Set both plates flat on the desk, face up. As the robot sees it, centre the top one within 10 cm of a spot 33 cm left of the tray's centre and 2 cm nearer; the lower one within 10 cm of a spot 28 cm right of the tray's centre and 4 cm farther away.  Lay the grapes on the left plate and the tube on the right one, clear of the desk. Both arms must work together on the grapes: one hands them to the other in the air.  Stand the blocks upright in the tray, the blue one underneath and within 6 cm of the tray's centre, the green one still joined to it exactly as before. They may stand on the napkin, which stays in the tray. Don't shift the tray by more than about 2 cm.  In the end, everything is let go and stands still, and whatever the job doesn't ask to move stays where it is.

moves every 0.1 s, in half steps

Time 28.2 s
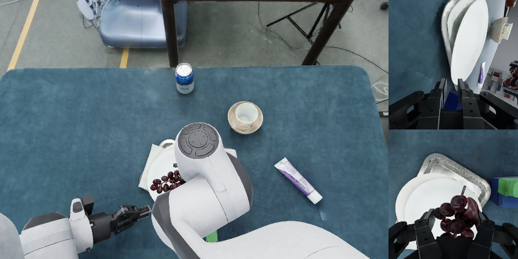C567 R503689292500600500502500400057e546554210 L465706273580550534537415539018e429559228

hold
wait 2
L505506506
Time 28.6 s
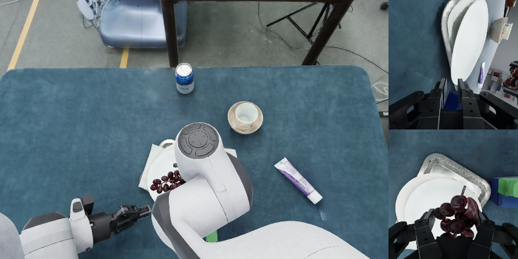C567 R503689292500600500502500400057e546554210 L465706274580550534536415538018e429560229

L512514510
L525524521
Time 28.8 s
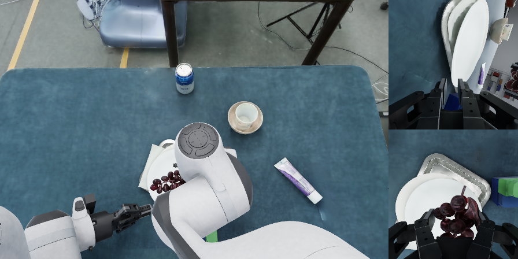C567 R503689292500600500502500400057e546554210 L466708275580549534536415538018e430561231

L533530530
L533524533
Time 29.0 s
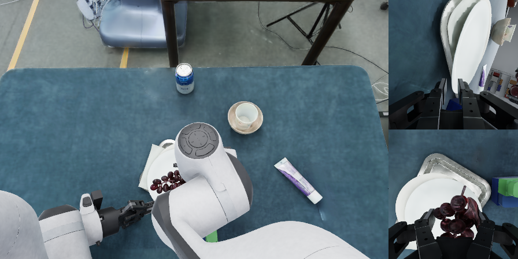C567 R503689292500600500502500400057e546554210 L470711278580549534536415538018e432563235

L526518528
L515500516504498499500
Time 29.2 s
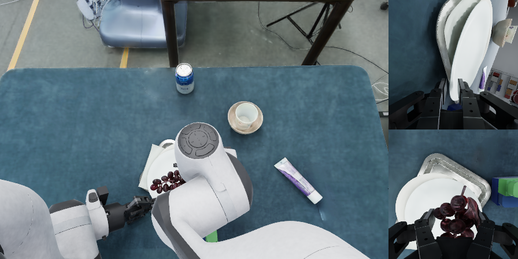C567 R503689292500600500502500400057e546554210 L472712281580549534536415538018e433565238

L509490510507498493500
L506480503512500489500
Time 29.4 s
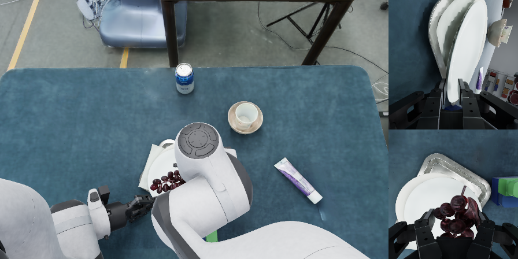C567 R503689292500600500502500400057e546554210 L474711282581545536533412535018e433565238

L499476501515500486500
L497478497510500491482
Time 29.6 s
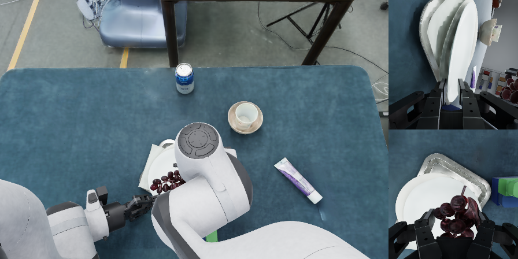C567 R503689292500600500502500400057e546554210 L473708282583540539529409531016e431566239

L499484496506500495482
L501480499501502499485
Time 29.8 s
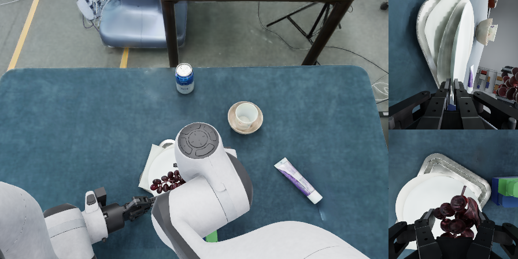C567 R503689292500600500502500400057e546554210 L474707282584538539528408529004e431565238

L499474501501500499494
L469470499500502500500
